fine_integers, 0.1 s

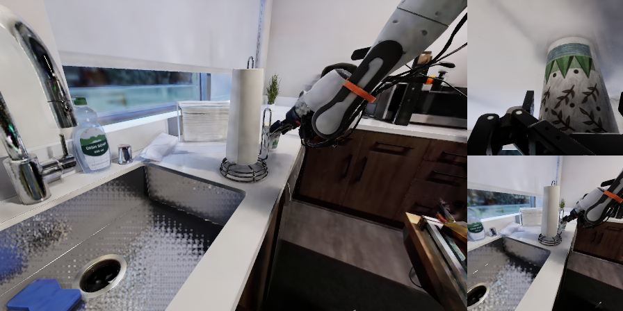R 628 -307 72, 63 -31 -72, 44 90 0, 87. Camera 421 481 299, 42 -82 -39, -88 -47 4
62824,-30654,7152,5376,23196,-2192,8742

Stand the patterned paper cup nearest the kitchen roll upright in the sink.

63639,-30971,6496,5351,23160,-2159,8743
